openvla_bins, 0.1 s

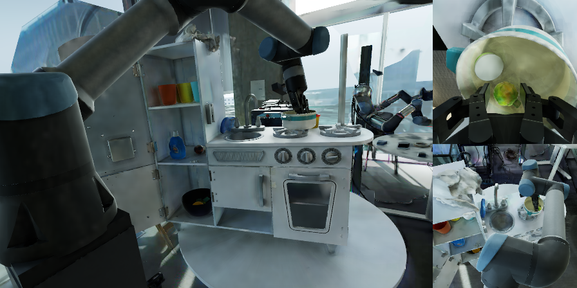R 324 -96 793, 13 98 -17, 66 4 75, 42. Camera 646, -10 -96 -24

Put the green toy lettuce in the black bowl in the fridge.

128 128 128 128 128 128 126
